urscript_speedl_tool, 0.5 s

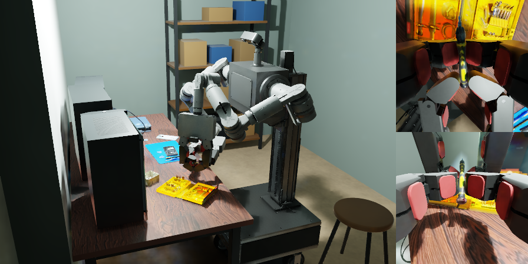R -5 755 1609, -27 9 -96, -96 1 27, 2. L -18 785 1574, -6 99 -15, -92 0 39, 1. Camera 852, 0 34 94, 100 0 0

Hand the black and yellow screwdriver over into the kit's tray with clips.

speedl(in_tool([0.000, 0.000, 0.000, 0.00, 0.00, 0.00]), a=5) # right
rq_move(255) # right
speedl(in_tool([0.002, 0.000, -0.001, 0.00, -0.01, 0.00]), a=5) # left
rq_move(155) # left
